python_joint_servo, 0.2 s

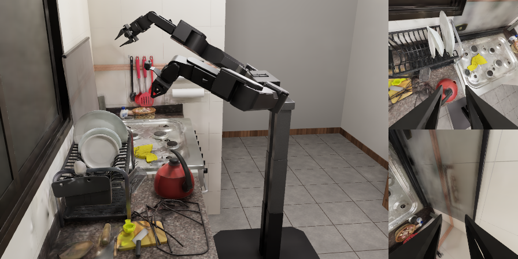R joints -122 6 77 0 12 67 6, 822 -289 586, 81 -13 -58, 57 -10 82, 40. L joints 116 -56 -93 91 112 21 -67, 635 271 445, 53 -37 -76, -32 -92 22, 40. Torso joints 28. Base. Camera 616 1855 858, -9 -94 -34, -100 9 0
right.servo_j([-2.128, 0.106, 1.342, -0.002, 0.212, 1.167, 0.110])
right.gripper.move(0.040)
left.servo_j([2.025, -0.971, -1.617, 1.593, 1.960, 0.372, -1.161])
left.gripper.move(0.040)
torso.move(0.028)
base.move(0.000, 0.000, 0.000)

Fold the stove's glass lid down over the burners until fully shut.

right.gripper.move(0.039)
base.move(0.009, -0.001, 0.000)
